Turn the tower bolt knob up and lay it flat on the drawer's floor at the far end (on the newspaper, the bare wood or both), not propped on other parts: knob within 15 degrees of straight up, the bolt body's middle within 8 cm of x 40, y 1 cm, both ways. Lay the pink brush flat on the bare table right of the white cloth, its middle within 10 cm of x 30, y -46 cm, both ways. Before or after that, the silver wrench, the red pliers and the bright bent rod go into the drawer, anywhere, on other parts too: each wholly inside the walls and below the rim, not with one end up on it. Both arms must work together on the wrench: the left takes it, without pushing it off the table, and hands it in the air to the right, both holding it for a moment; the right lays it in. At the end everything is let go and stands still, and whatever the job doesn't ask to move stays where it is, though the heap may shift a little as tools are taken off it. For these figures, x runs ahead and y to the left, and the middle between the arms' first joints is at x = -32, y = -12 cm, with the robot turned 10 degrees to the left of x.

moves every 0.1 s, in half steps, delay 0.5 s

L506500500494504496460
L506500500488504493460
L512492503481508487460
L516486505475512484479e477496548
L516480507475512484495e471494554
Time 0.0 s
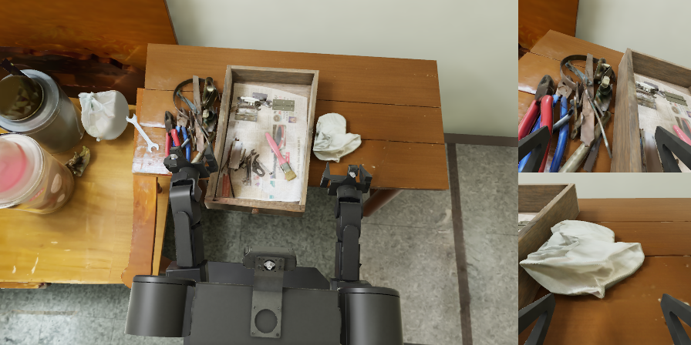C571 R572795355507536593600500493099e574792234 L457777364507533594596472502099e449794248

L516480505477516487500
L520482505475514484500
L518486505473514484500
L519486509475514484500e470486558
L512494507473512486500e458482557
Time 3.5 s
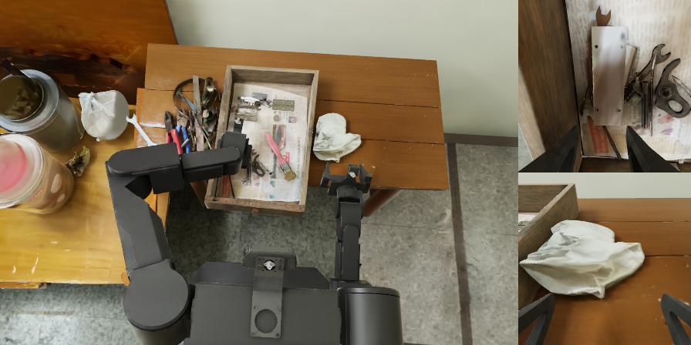C571 R572795355507536593600500493099e574792234 L484795356492600505598509485045e424728330

L506498502
L502498502
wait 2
L504514500
L506526500500496500500
L504540494
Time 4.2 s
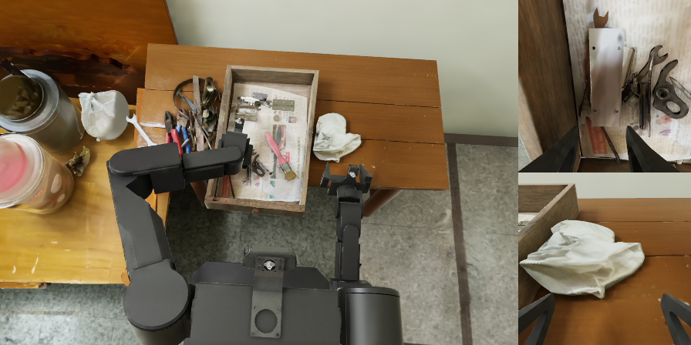C571 R572795355507536593600500493099e574792234 L485795357492600505598509485045e425729330

L499548490e508516497
L495538492e504506500
L494522500
L498514502
L500514498
L498512494
L497510492
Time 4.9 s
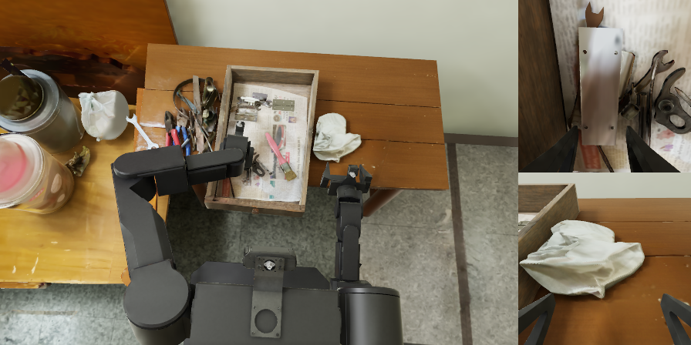C571 R572795355507536593600500493099e574792234 L486801356493600505599508487045e426732330

L499508492498502500460
L497508492498502500460
L497508492498500500469
L497508492498500500469
L498506494498500500469
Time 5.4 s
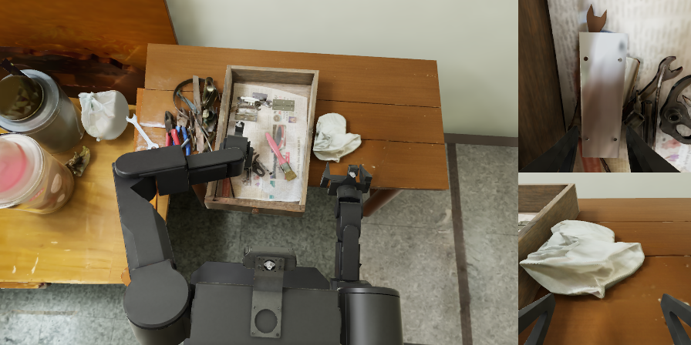C571 R572795355507536593600500493099e574792234 L485803358492600505599508487045e427732330

L499484492
L502462494
L516424499499502486490
L531388514502502472490e464444502
L529380520502500466490e458446499
L516388529508500471490
L505434518505498484490
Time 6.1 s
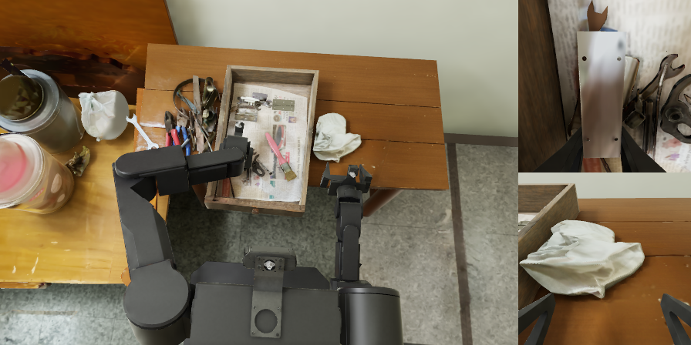C571 R572795355507536593600500493099e574792234 L485803356492600504599508488032e426731330

L499468508504500494490
L494482506
L494482506
L494482506
L494482506
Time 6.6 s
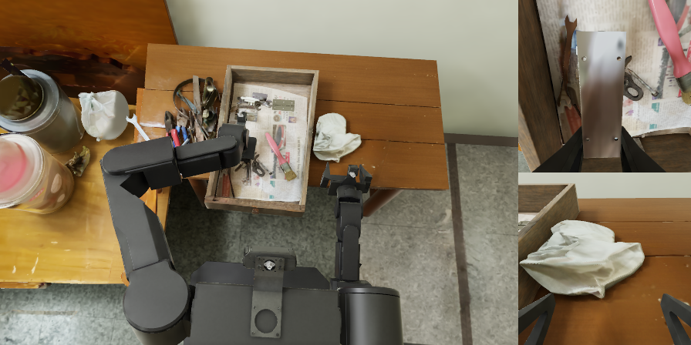C571 R572795355507536593600500493099e574792234 L492785356510599501599490486032e422724330

L495484508
L497490508
L498496504
L500498500
hold
R496488502494500506460 L506490506504498494490
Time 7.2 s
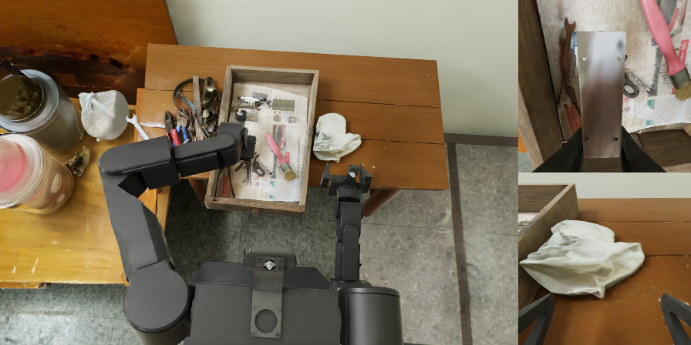C571 R572795355507536593600500493099e574792234 L492783357512599502598489486032e421723330

R492474505489500511460 L515484511509496487490
R487440511483500519460 L525474516515494477490
R483412519482502525471 L533474512516494471490
R481398523484504525487 L535474510518492467490
R479404521482502527500 L535472512518492467490
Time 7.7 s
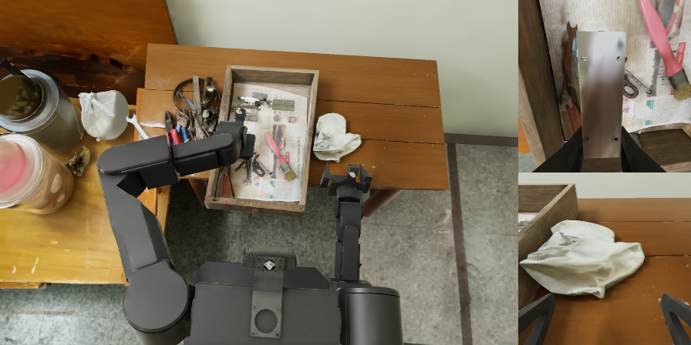C571 R572796354506540592600501493086e574792236 L492781358513599503598487486032e419724329

R479412521482502527500 L535476510518494469490
R483416523482504527500 L535480512518494469490
R476424528480502527500 L537486510518494467490
R472430532478502527500e646426615 L537492508518494467490
R470440538476502528500e751360628 L540494503516494467490
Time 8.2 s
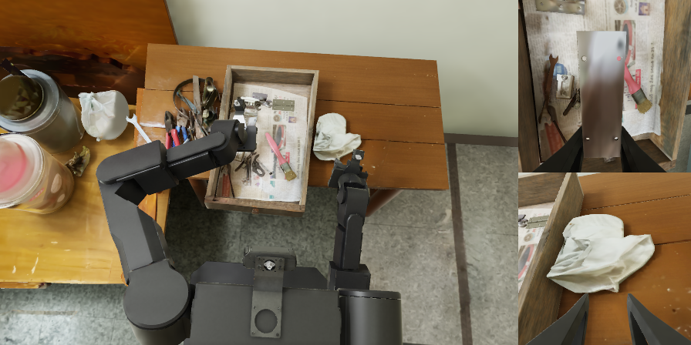C571 R568785355498560580598516490036e573792248 L499773363533592520594468489032e417731326

R494460534470494502500 L548492503516496467490
R495460540472498506500 L548490505518496467490
R457462541471496524500 L544492505518496467490
R471468540469500520500e529400580 L542496505518494467490
R489462545471504518500 L541496509518494467490
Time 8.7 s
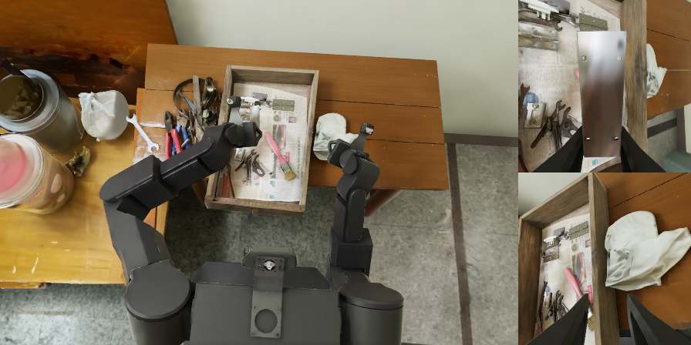C571 R559767361477572566587546480036e578784274 L504768369554575539584447487032e415745318

R489460547473504518500 L541498511516494467490
R479464541469504524500 L535502516514490467490
R475468542469504524500 L535506516514490469490
R469466542469502524500 L537506514514492469490
R468480534469504524500 L537506514514492469490
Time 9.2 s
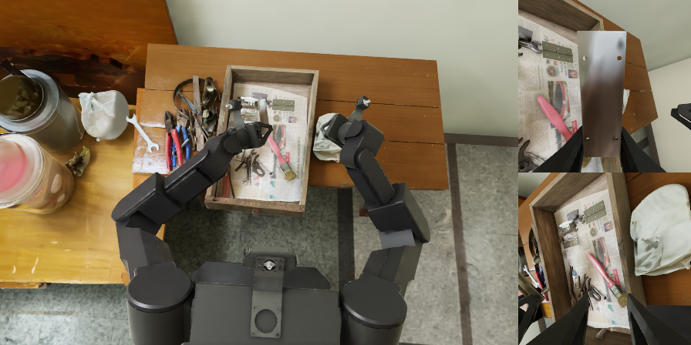C571 R553757369463582544580553470036e607754298 L512763372570548554566428478032e418760309

R472492530469504524500 L535506516514492469490e556548464
R469510516468502526500 L537510516514492469490e560544468
R471520512467504524500 L535512516512492467490
R483512509481504515500 L527520508505496482490
R482512507485502513500 L514524505496498496490
